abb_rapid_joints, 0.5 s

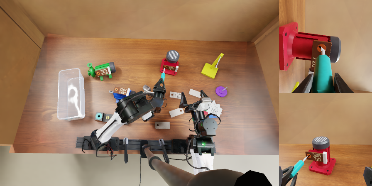R joints 0 1 2 1 -9 3, 242 -223 224, 99 15 3, 16 -99 -7, 95. L joints -58 135 51 85 -46 -99, 366 -89 98, 98 -19 -1, 4 16 99, 22. Camera -37 23 930, 36 2 -93, 4 -100 -1
T_ROB_R: MoveAbsJ [0.4,0.5,1.8,0.5,-9.2,3.5], vmax, fine, tool0;
T_ROB_R: g_MoveTo 94.6;
T_ROB_L: MoveAbsJ [-57.5,135.1,50.5,84.8,-45.6,-98.9], vmax, fine, tool0;
T_ROB_L: g_MoveTo 21.7;

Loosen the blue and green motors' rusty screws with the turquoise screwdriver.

T_ROB_L: MoveAbsJ [-55.0,99.0,37.4,43.7,-38.2,-106.8], vmax, fine, tool0;
T_ROB_L: g_MoveTo 0.0;
